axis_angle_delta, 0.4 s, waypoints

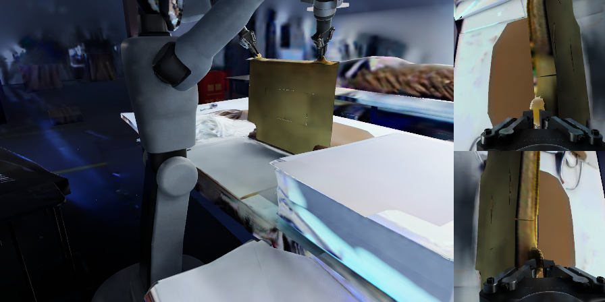R 616 -111 453, 40 41 -82, 88 7 47, 9. L 576 289 452, 46 -33 -82, -88 -8 -46, 9. Camera -261 -1042 515, 41 84 -34, 89 -45 -2

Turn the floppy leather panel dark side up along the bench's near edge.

right position: 0.0 0.0 0.0; gripper: 0.0
left position: 0.0 0.0 0.0; rotation: -0.55 -0.68 -0.48 0.1; gripper: 0.0
